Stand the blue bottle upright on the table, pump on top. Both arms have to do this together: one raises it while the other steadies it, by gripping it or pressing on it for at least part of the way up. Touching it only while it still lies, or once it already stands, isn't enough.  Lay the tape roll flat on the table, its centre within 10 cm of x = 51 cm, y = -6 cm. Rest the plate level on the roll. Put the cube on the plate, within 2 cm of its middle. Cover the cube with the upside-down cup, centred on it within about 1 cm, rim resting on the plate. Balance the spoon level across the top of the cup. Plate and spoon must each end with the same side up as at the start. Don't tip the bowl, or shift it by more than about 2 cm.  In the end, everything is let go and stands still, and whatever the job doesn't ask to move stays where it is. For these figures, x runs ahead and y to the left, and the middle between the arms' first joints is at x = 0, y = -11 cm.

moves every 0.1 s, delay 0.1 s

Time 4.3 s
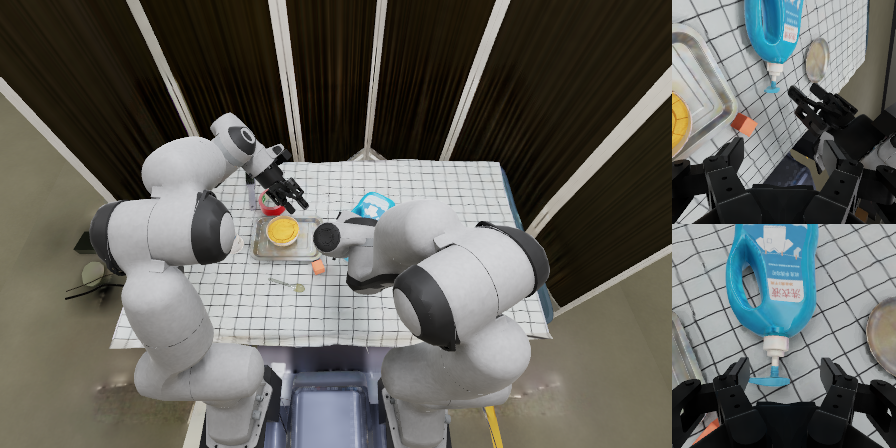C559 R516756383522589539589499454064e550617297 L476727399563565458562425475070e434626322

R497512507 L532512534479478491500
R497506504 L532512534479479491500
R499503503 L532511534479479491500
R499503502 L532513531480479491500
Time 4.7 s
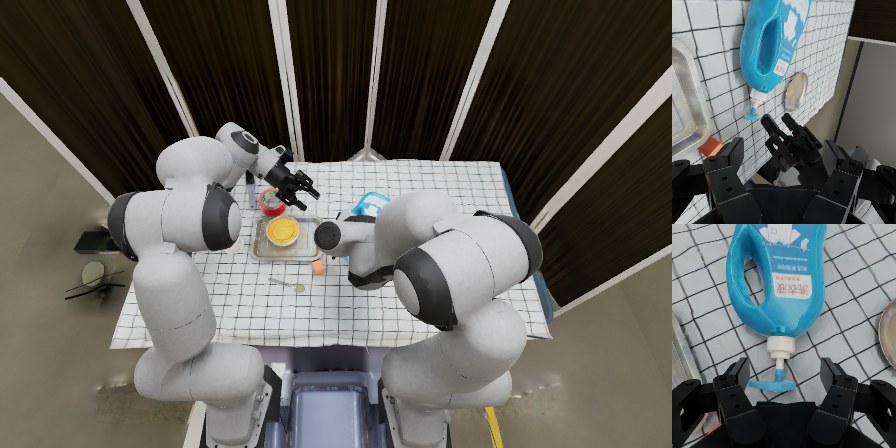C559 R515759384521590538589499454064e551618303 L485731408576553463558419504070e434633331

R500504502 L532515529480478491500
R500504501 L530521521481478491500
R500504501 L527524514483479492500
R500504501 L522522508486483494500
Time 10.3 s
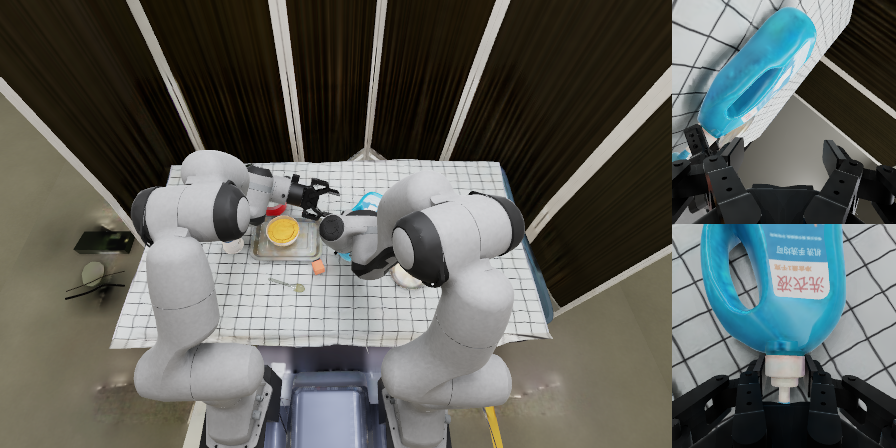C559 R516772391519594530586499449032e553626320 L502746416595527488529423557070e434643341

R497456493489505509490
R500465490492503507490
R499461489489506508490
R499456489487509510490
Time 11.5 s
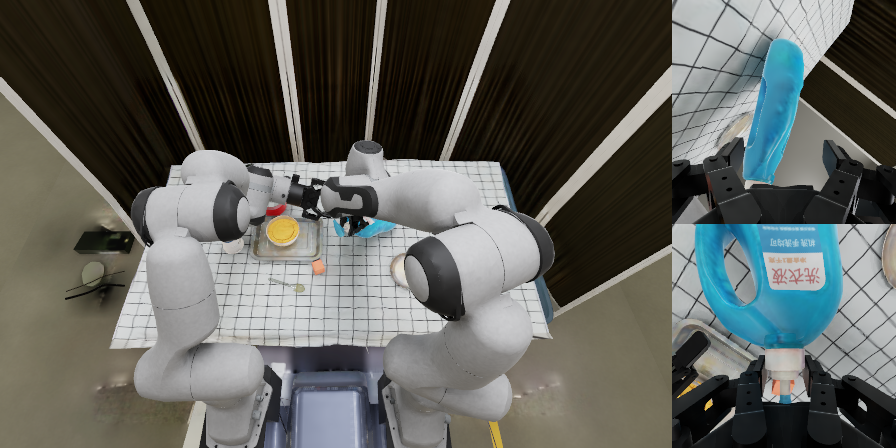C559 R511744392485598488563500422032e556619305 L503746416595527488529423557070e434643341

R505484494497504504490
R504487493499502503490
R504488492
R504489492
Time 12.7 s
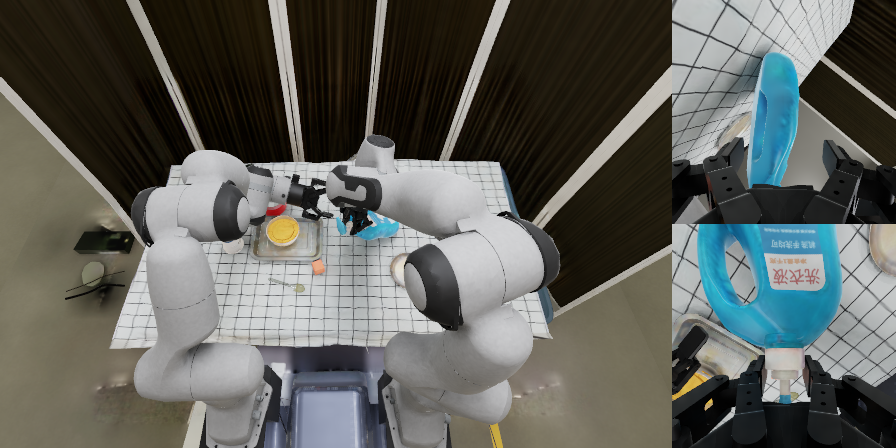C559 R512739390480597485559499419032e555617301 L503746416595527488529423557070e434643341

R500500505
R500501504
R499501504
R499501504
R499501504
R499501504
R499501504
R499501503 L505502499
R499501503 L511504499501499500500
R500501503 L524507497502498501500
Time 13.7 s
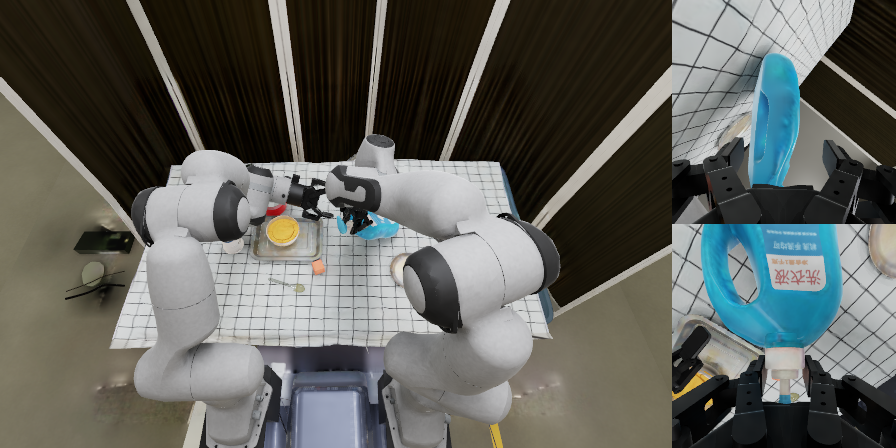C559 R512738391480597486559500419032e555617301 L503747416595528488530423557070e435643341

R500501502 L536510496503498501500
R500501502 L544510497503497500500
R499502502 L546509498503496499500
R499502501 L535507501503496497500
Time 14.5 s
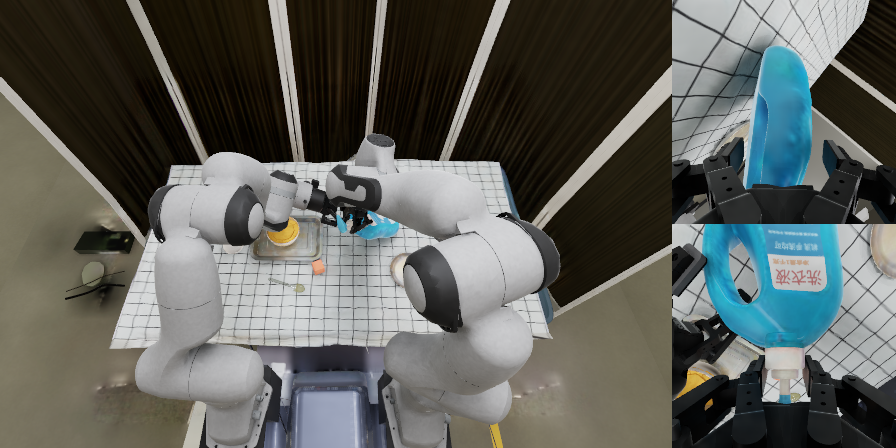C559 R512738391480597486559501419032e555617301 L519751413594533488534424556070e441643340

L503501508502497496500
L503501508502497496460
R500502499 L503501508502497495460
R501502499 L502501507502497496460
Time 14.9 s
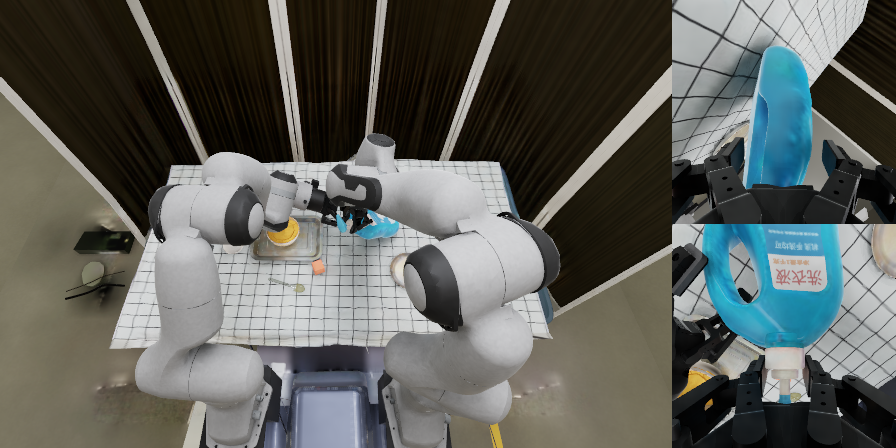C559 R512738391480597486559501419032e555617301 L519751413594532489533424556062e441643341

L502501505501498497460
L501501503501499498460
R501501499 L501502502500500499469
R501501498 L501502501500500500469
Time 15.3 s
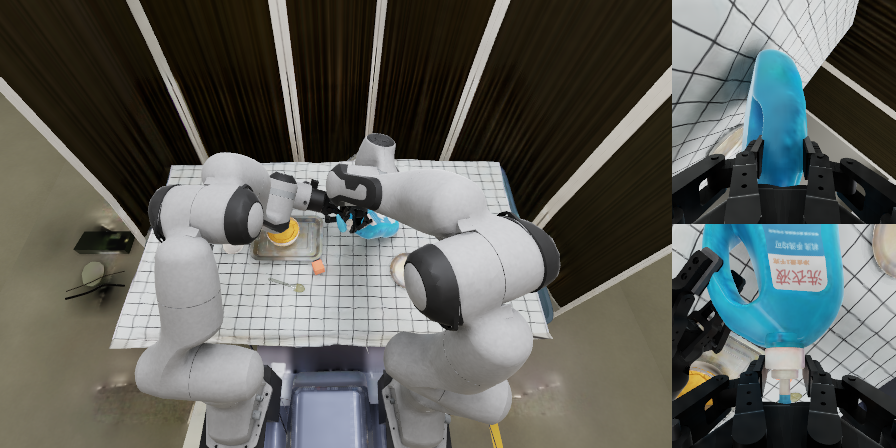C559 R512738392479597486559501419032e555617302 L519751414595530492529422556031e441644341

R501501498 L501502501500500500469
R501501498 L501502501
R501501498 L501502501
R501501498 L501502501
R501501498 L500502501
R505496501497499502490 L504499503497500503490
R510491505494499505490 L507497506495500506490
R519482512490499510490 L513493510491500512490
R526475518486499515490 L518490514487500517490
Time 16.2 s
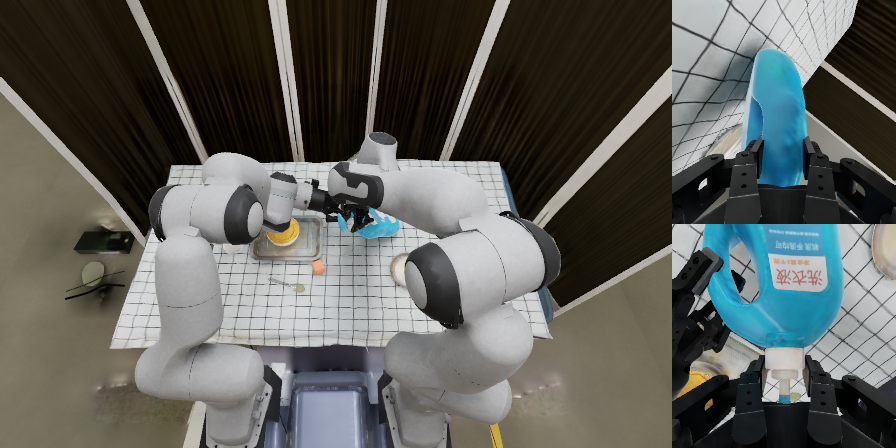C559 R514738392478596484560500420032e556618303 L520751415595530492529423557031e441645341

R522477516487500515490 L515491513489501517490
R523477519486501517490 L515491514488500519490
R523477520486501518490 L513492514488500521490
R517481516488501515490 L508494511489500518490
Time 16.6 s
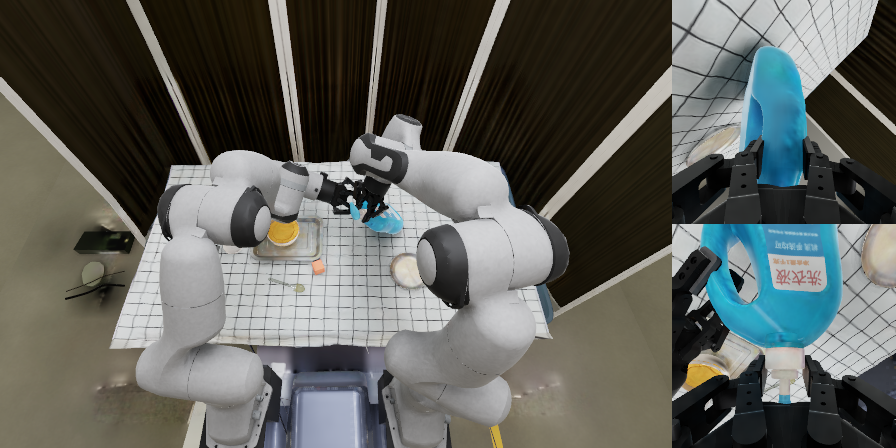C559 R522731398467591474561499420032e562620309 L527747420591539488537434565031e445645341

R520481519487500517490 L510495512488501520490
R523482521485500518490 L511496514487501521490
R519485518487500516490 L508497512489501518490
R523486521486500517490 L511498514488500519490
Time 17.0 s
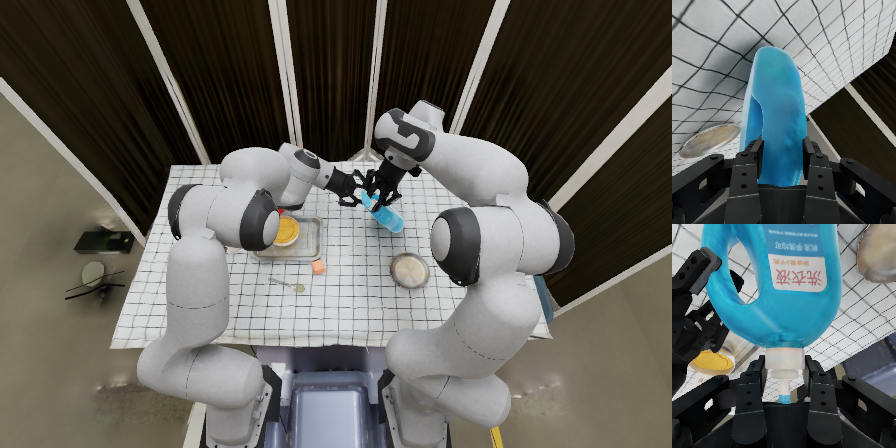C559 R529726404456582464561498421032e570625318 L532745423585550483545447572031e450646341

R525488524486500518490 L512500515487500520490
R520491521488500515490 L509501513488501518490
R522493523487501516490 L510502514488501518490
R521495523487501516490 L509504514488501518490
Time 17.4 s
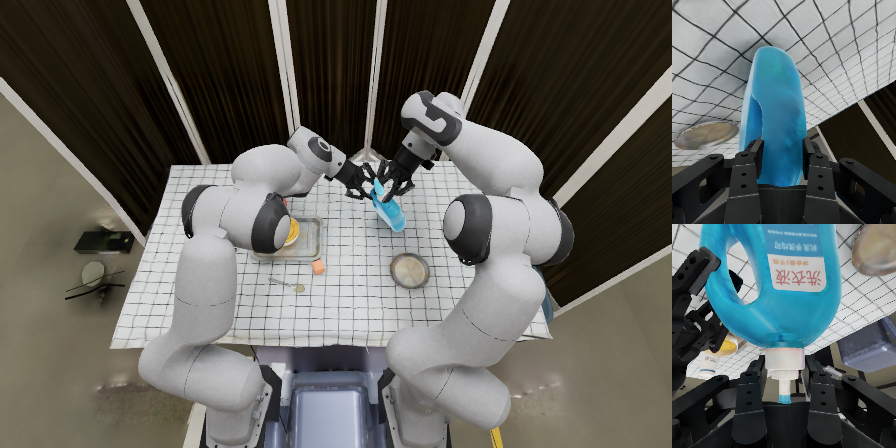C559 R537722410445571455562497421032e578634328 L537743427578559477551462577031e454649342

R521496522488501515490 L508505514488501518490
R515498517490501511490 L504505510491501515490
R512500515491501510490 L502506509492501513490
R509502513492501508490 L500507508493501513490
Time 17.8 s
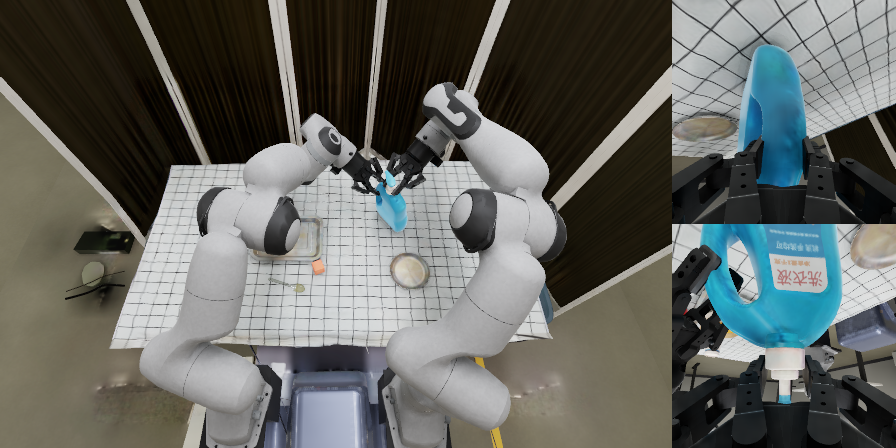C559 R544720415437559449562498422032e584645336 L541743431572563471555475580030e458656345

R507502513492501507490 L499507507494501513490
R506503512492501506490 L498507507495501513490
R504503511493501505490 L496507506496501512490
R501503508494501504490 L494507504497501511490
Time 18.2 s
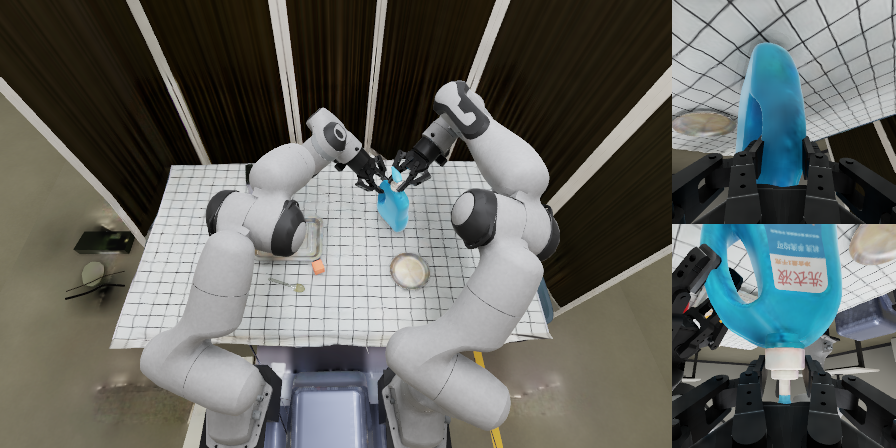C559 R548720418434552446562498422032e588653341 L544743433568565467556483581030e460662348

R500504508495501503490 L493507504497501511490
R499504508495500503490 L493507504497501511490
R500504508494500503490 L493507504497501511490
R499504507495500503490 L492507503498501511490
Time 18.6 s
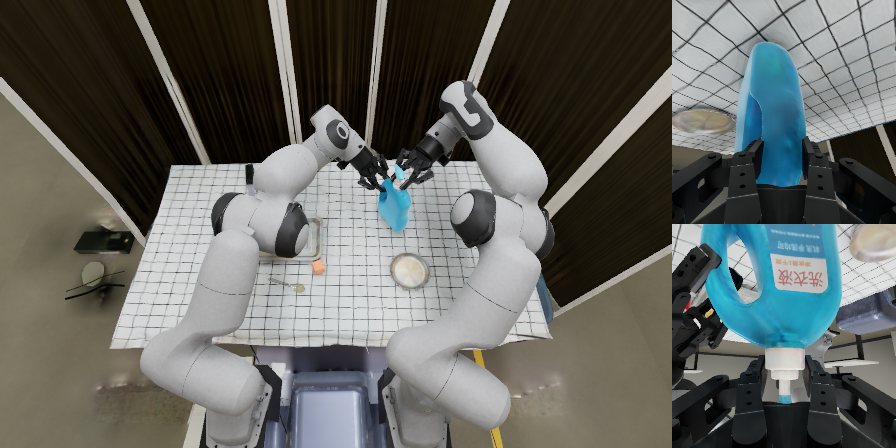C559 R550720420432548445562498422032e589658343 L546743434567566464557487581030e462667349

R497504506495500502490 L491507503499500510490
R496504504496500501490 L490507502499500510490
R494504503497500500490 L489507501500501509490
R493504502 L488506500500501509490
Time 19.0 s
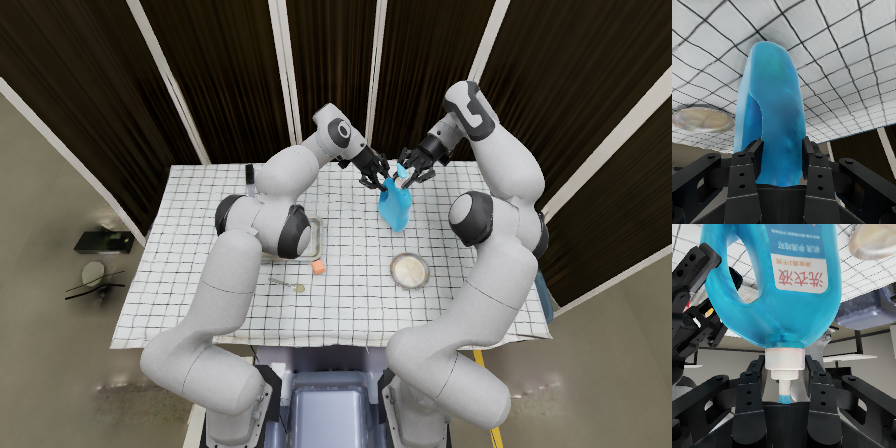C559 R552720421431545444562498422032e589663345 L546743435566566463557489582030e462670350

R493504502 L488506500500501509490
R492504501 L488506500500501509490
R492504501 L488506500500500508490
R492504501 L487506499500500506490
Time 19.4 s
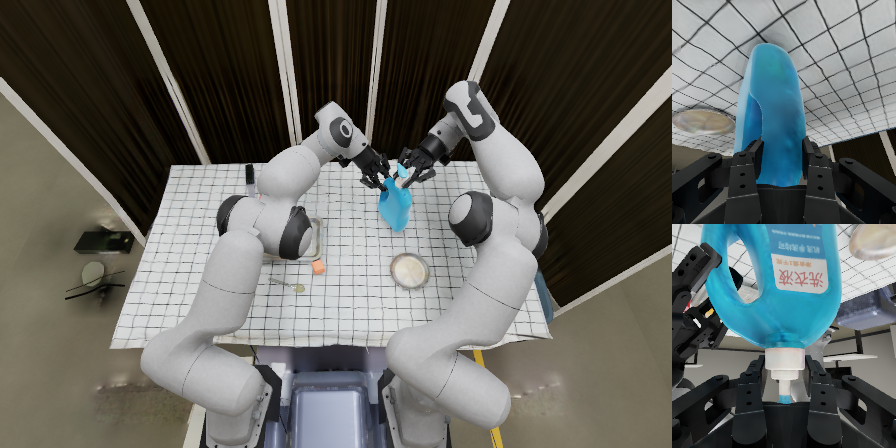C559 R552720421431545444562498422032e589663346 L547744435563568463558490581030e463671350

R492504501 L487506499499500505490
R492504501 L487506499499500505490
R492504501 L488506499499500505490
R492504501 L488506499499500504490
R492504501 L488506499499500504490
R492504501497500500540 L488506499499500504540
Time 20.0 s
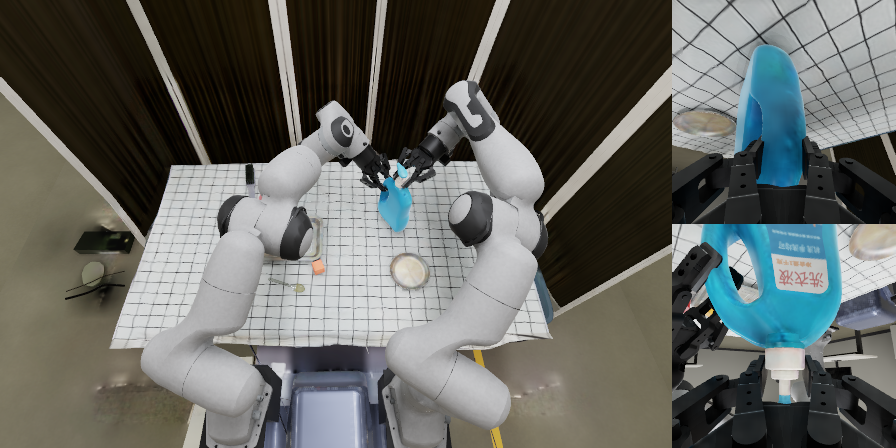C559 R552720421431545444562498422032e589663346 L547744435562569463558491581030e463671350

R492504501497500500540 L488506499499500504540
R493504501497500500540 L488506499499500504540
R493502501498500500540 L492502499499500502540
R495495503499501500531 L500494497499500499536
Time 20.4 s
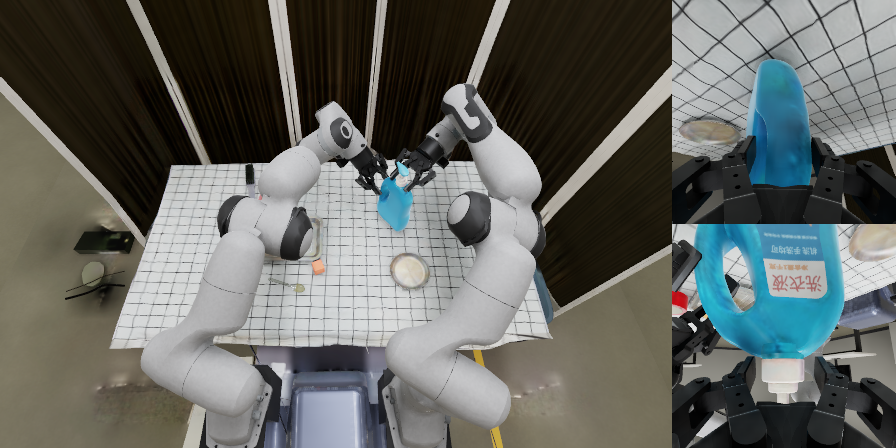C559 R551723421431544442563496422059e589665346 L543747435559572463558494581055e463671350

R498489504500501499520 L506487497499500498524
R500486504501501499508 L507486497500500497513
R501488502 L507486498
R500492498 L505489499
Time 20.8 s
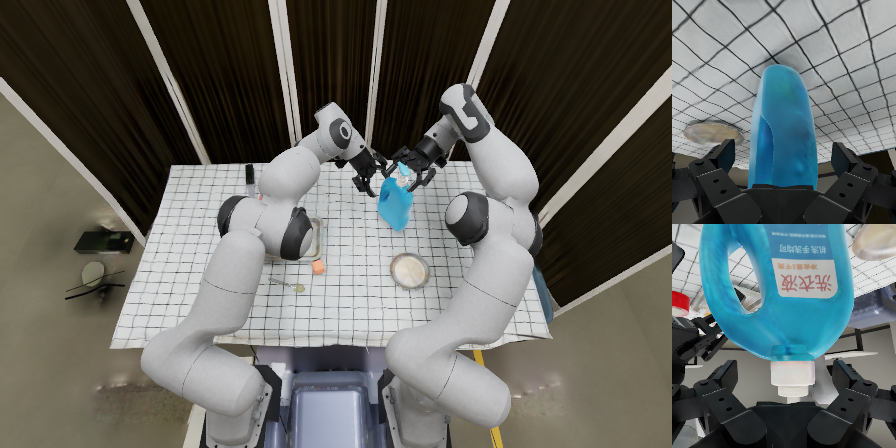C559 R550723422431544443562496422085e588666347 L542747435558572463559494581085e463671350

R500496495 L503493499
R500498494 L501498499
R500499495
R500500496 L499502499
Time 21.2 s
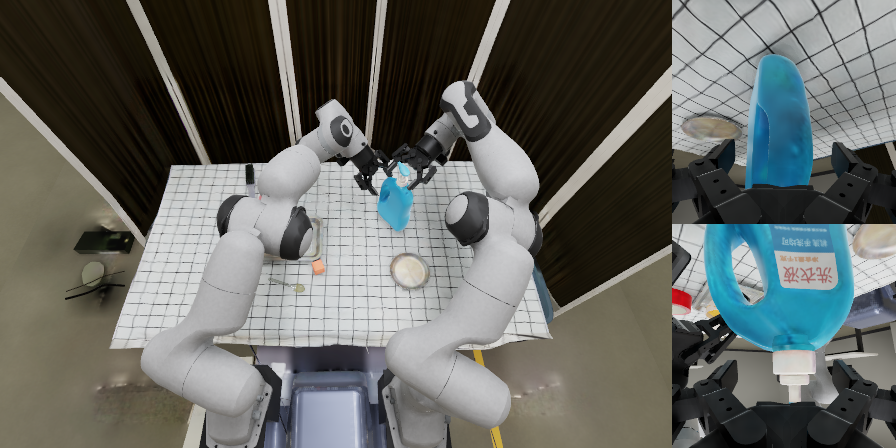C559 R550721422431545443562496422085e588665347 L544745435559572463559493581085e463670350

R500500497
R501498499 L498497502500499500500
R503496501501501499500 L496493504
R507490507502501497500 L490486508503499503500
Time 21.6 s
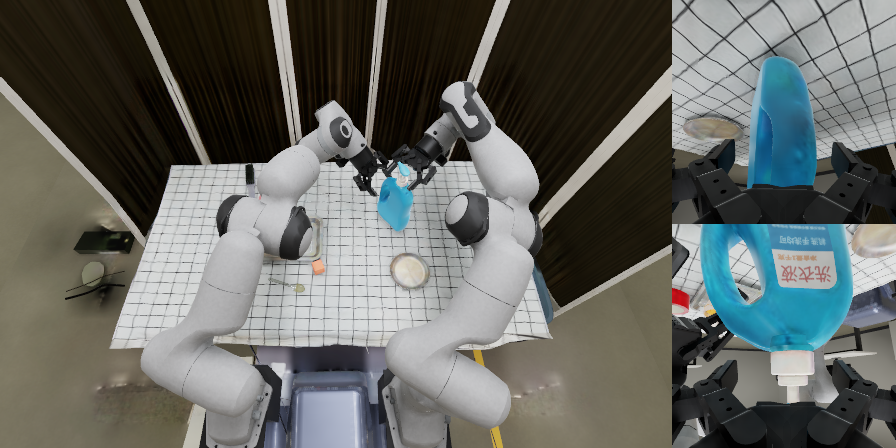C559 R550721422431544442562495422085e588665347 L543745434559571462559494581085e463670350

R511485512503501495500 L483481511504499505500
R517483516503502493500 L470481512506500509500
R521483519503504491500 L458485513507500512500
R518490518502503492500 L461491508506501512500
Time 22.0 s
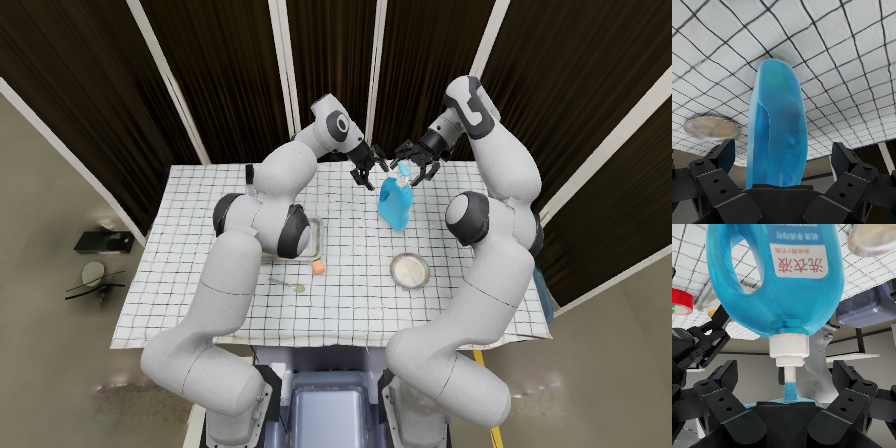C559 R552717424432547444561495421085e588665347 L539740438558574466557492582085e462667349

R518497515500505492500 L457499505505501512465
R519505513499507491500 L455505503505502512465
R521510512497510491500 L450510503506502513466
R517510510498508493500 L460509503506503510481
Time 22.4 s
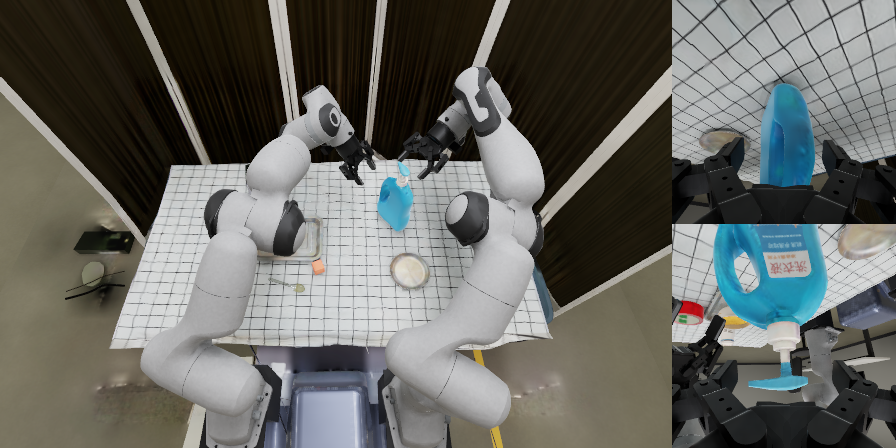C559 R558713427432552448555490417085e588665347 L527738440551580469557495582062e460661347

R519510509498510493500 L459509504507503510495
R520508509498512492500 L456509505508503511500
R523508508497514491500 L451511506509503512500
R519506505497512492500 L458509505508504510500
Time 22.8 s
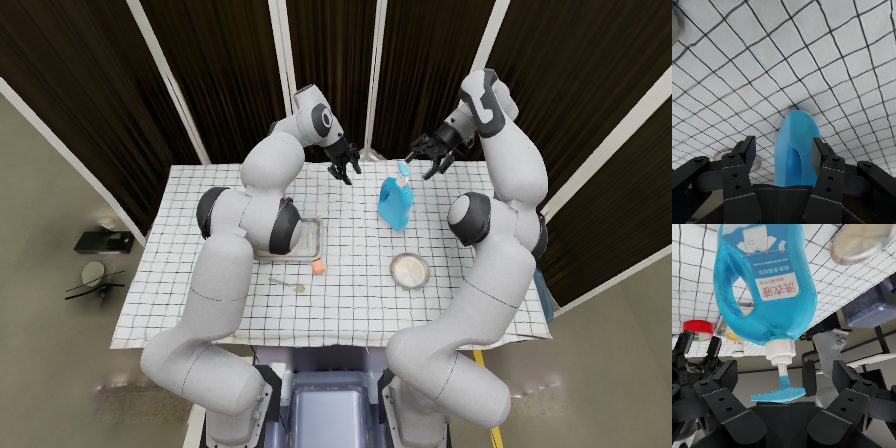C559 R563716428431555453546483413085e590664346 L516741441545585472557497582050e458657346

R518506502497512493500 L457508505509504510500
R515507501497513493500 L455508505509504511500
R515509500496515492500 L451509506509504512500
R512507499497513494500 L459507505508504511500
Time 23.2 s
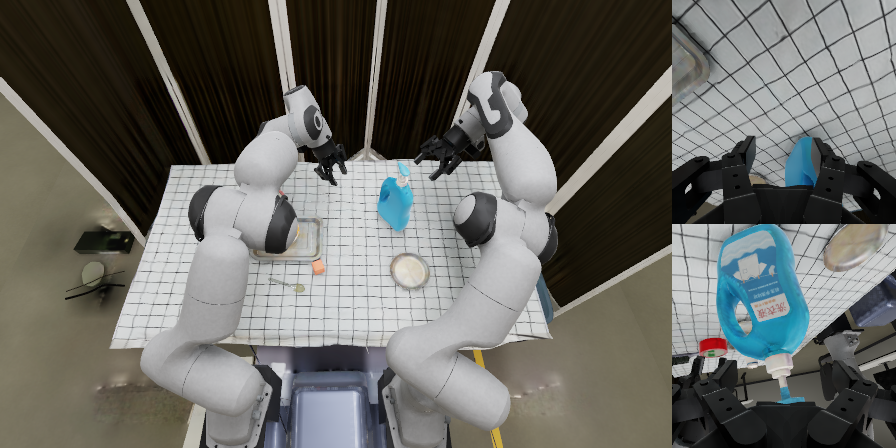C559 R570718429430558459534476409085e592661343 L503743442538590477558497582050e456653344

R509507494497513494500 L458507505508504511500
R507508491496514493500 L456507506509504511500
R506511488496515492500 L452508507509504512500
R504509489497513494500 L460506506508504511500
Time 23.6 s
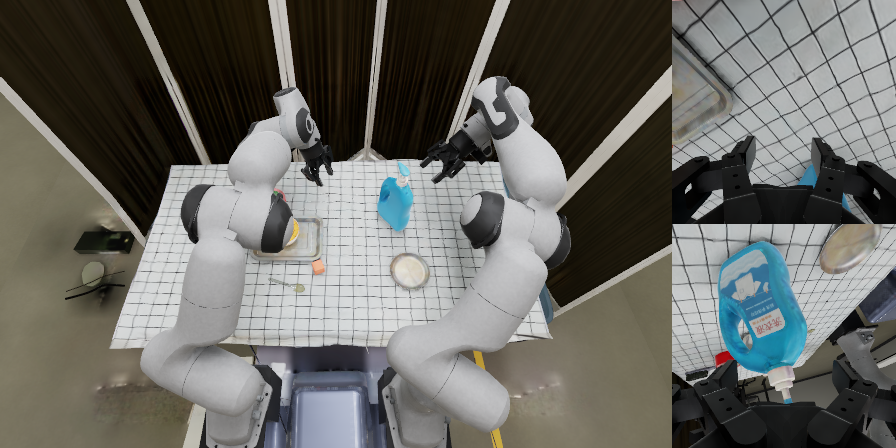C559 R573720428429561464521470407085e593655339 L491745443530593481558497581050e455649342

R502509486497513494460 L459505506508504511500
R501510484497514493460 L457505507508504512500
R501513482496516492460 L453506508509504513500
R501510484497513493460 L460505506508504511500
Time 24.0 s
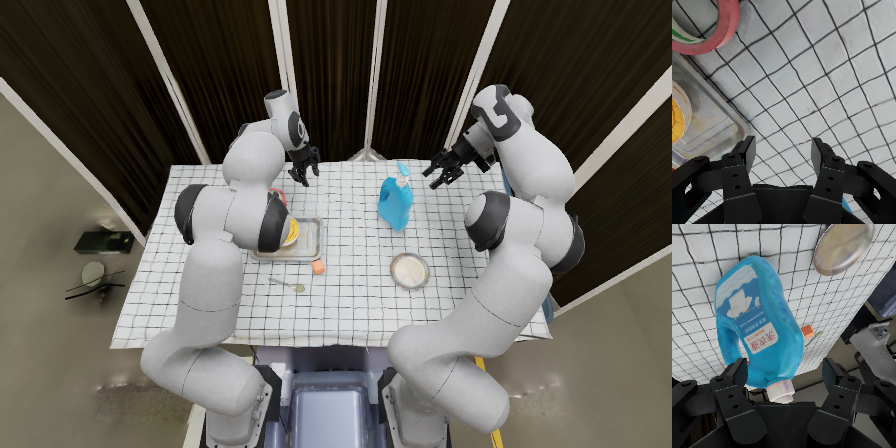C559 R574723424430564470508465407060e592647333 L478748444523596486558498581050e453646340

R501510483497514493475 L460505506508504511500
R502510483497515493487 L458504507508505512500
R502512483497516492500 L453505508508505513500
R502509486498513493500 L461503507507505511500
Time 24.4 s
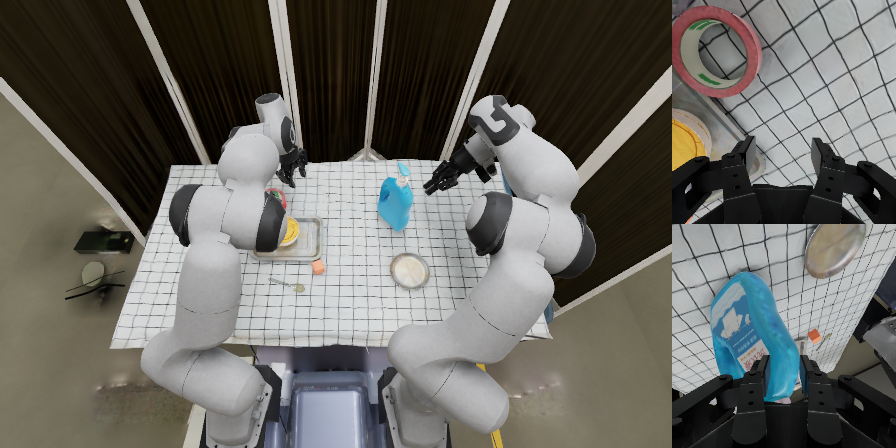C559 R575727418431568475494460409028e589639328 L466750445515599491558499581050e452644339

R502511483498515492500 L462508508507504511500
R503512481497517491500 L462513508507504511500
R503511482497517492500 L467514508506505510500
R504514477496519490500 L474520507505505509500
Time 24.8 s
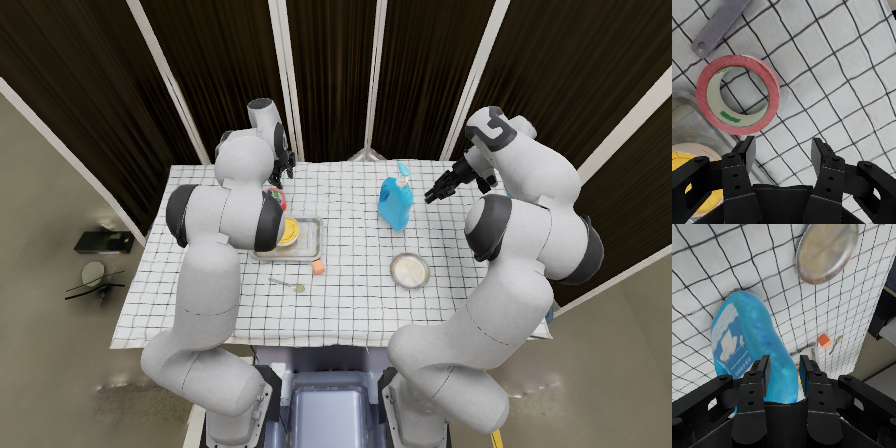C559 R575732413434572481478457413028e586633322 L455754446507600495558499581050e451643339

R504516474496522488500 L480525508505505508500
R505518471495524487500 L487523509504505507500
R504519468494525486500 L492520511503505506500
R504518467494525486500 L495513512503505506500
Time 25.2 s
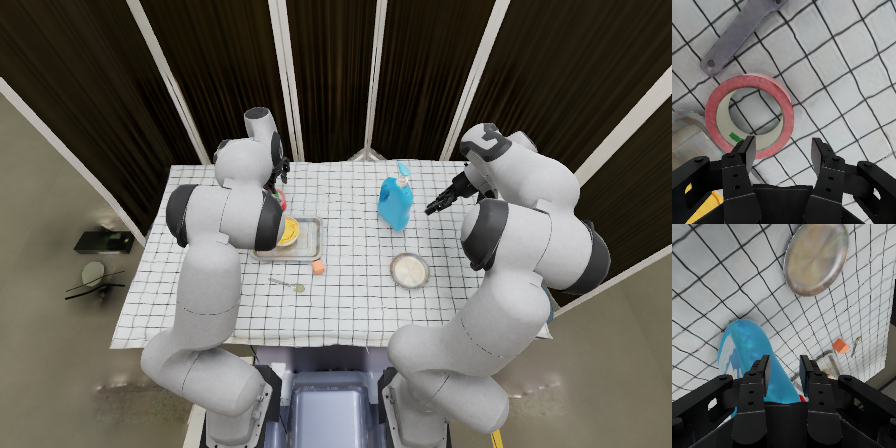C559 R577738405439578488457454423028e581627315 L449759444504600497558500581050e451644339

R504518468494525485500 L497507513503505505500
R504518469494525485500 L498503513503505505500
R504517470494525485500 L498501513503505504500
R503517471494525485500 L498501513503505504500
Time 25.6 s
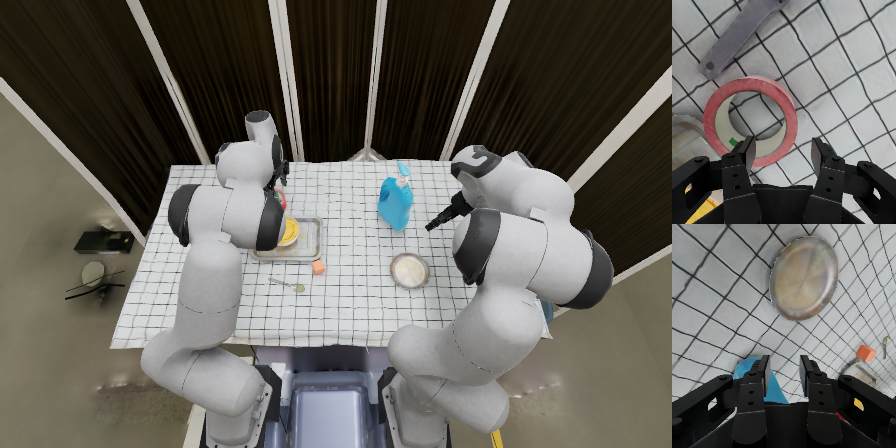C559 R578745394448585494433455440028e575621307 L449762444504600497558500581050e452645340

R504517471494525485500 L498501513503505504500
R504517471495524485500 L498502511502504504500
R505517471494524485500 L499502509501502503500
R506517471494523485500 L499502507
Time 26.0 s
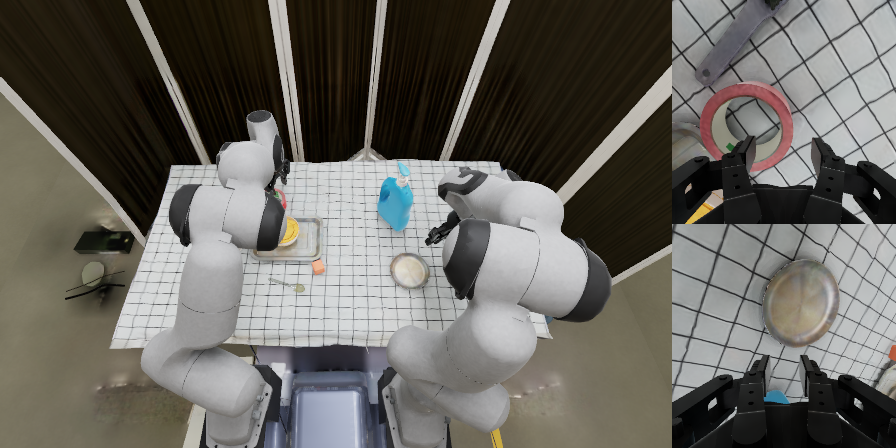C559 R579752384459591498415461464028e570618301 L449762446501600499561500579050e452645340

R507517471494523485500 L499501505
R507519476495519486500 L498500502
R507520482496515488500
R506518489498511490500 L499499498
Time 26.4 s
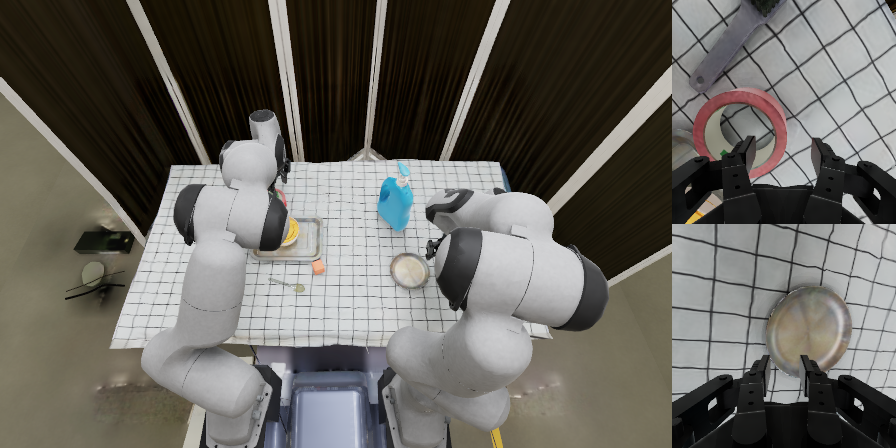C559 R580759374470596499405470488028e566617298 L448762448500600500562500578050e453647341

R505511498500506493500 L500499498
R504510504501503495500 L501499497
R504510508501501497500 L501499497
R503512509501501497500 L501499497
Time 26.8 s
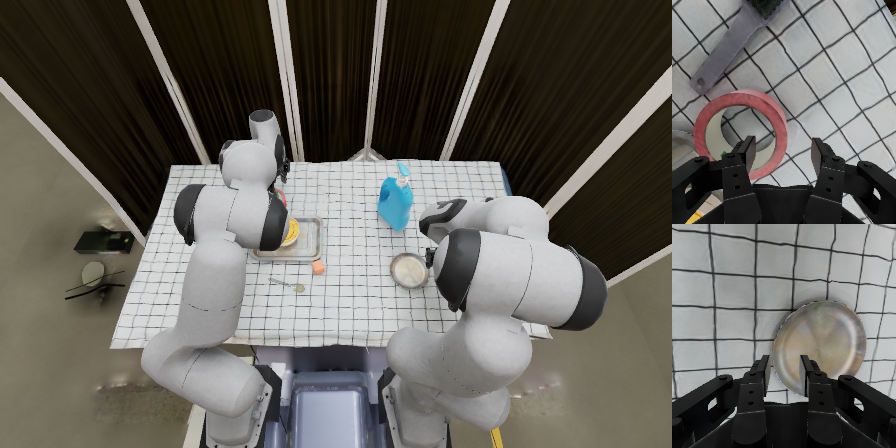C559 R581764370475597498403475496028e566617298 L448762448499600500562500579050e453647341

R503513510 L501499497
R503515510 L501499498
R502514510 L501499498
R502514511 L501498499
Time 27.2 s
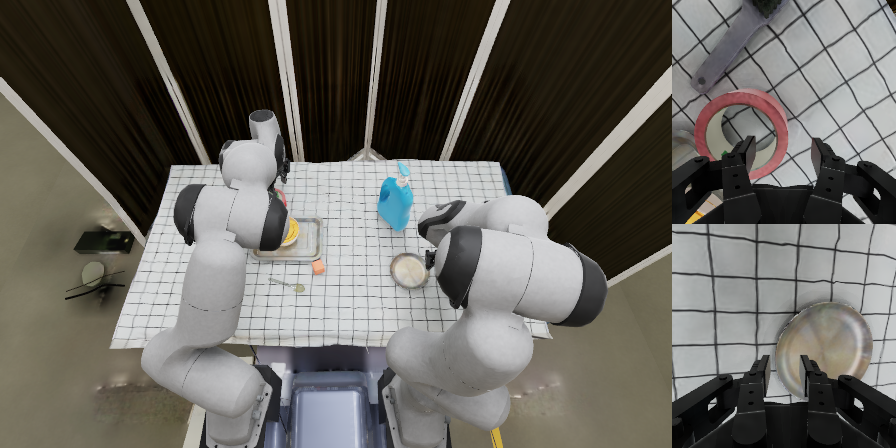C559 R581766369476597499403476498028e567617299 L448762448500600500562501579050e453647341

R502513511 L501498499
R502510512 L501498499
R503507512 L501498499
R503505512 L501498499
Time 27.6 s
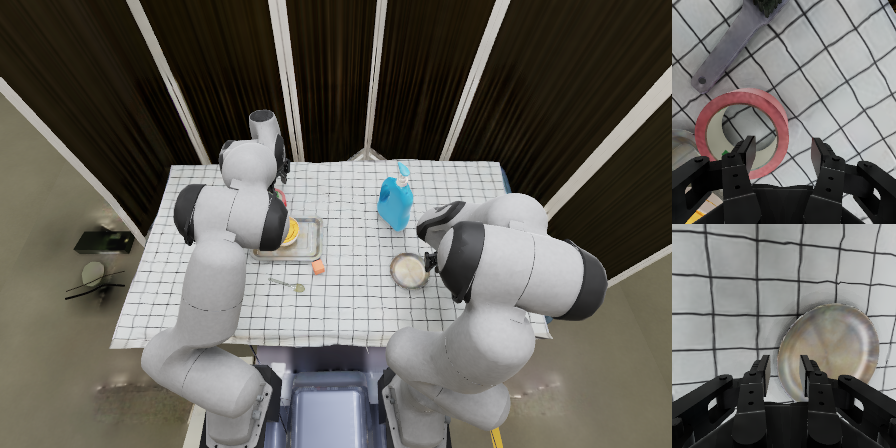C559 R581769368476597498403476498028e568618302 L448762448500600499562501579050e453647341

R503504513 L501498499
R503503513
R503503513
R502503511
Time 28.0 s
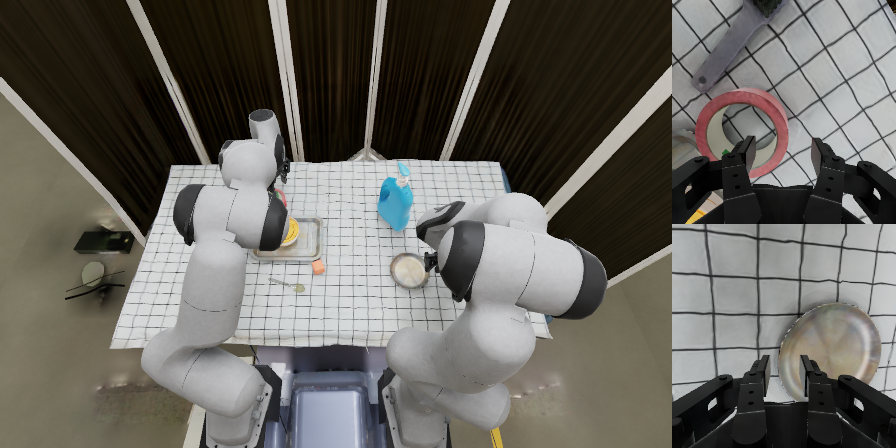C559 R581769369477597499403477498028e569618302 L448762448500600500562501579050e453647341

R502503509
R502502506
R502501503
hold
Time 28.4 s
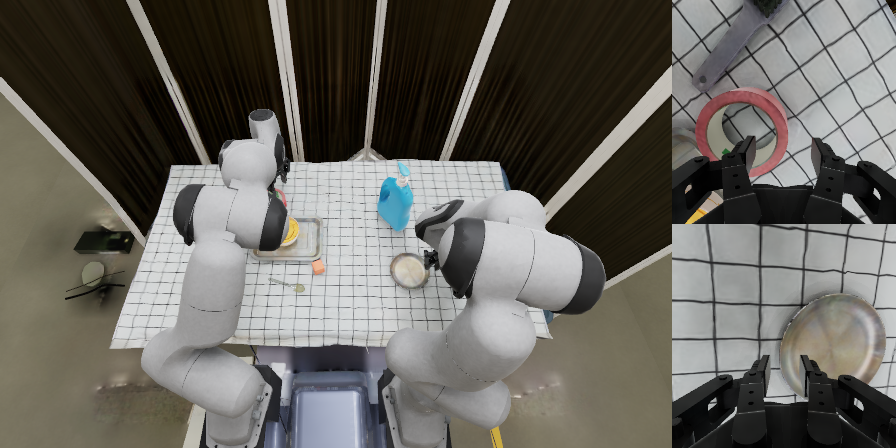C559 R582770372478597500403478497028e569619304 L448762448500600500561500579050e453647341

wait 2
R499498499
R499499499
R499498499
R499498499
R499499499
R499499499
R499499499
R499499499
R499499499
R499499499 L500507501
R499499499 L500514500
